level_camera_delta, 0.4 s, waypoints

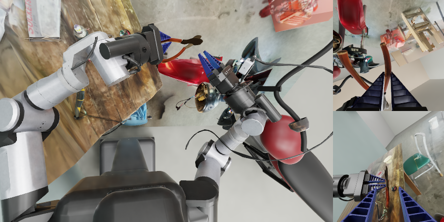R 259 540 177, -59 10 80, 68 59 43, 46. L 150 603 238, 68 58 44, -27 -35 89, 14. Camera 810, 23 97 -3, 97 -23 0

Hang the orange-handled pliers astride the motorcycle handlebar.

R465503542500500500495 L500500500500500500486
